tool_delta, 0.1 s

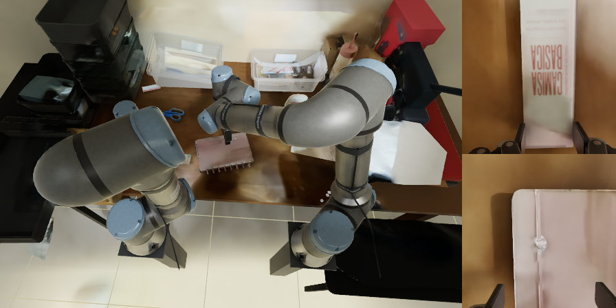R -12 921 616, 4 98 -21, 20 -21 -96, 88. L -333 946 528, 0 100 0, -4 0 -100, 51. Camera 978, 1 87 50, 100 -1 0

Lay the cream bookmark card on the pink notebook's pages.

R500500500500500500500 L502523492500500476498
